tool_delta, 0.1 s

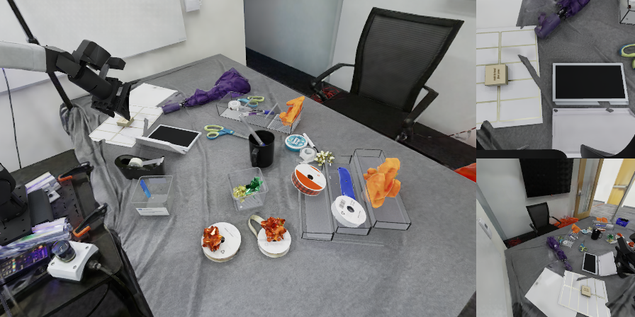R -420 465 744, 21 83 52, 93 -1 -37, 63. Camera 623, -4 67 74, 100 6 0

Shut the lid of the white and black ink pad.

R483523494502506498494
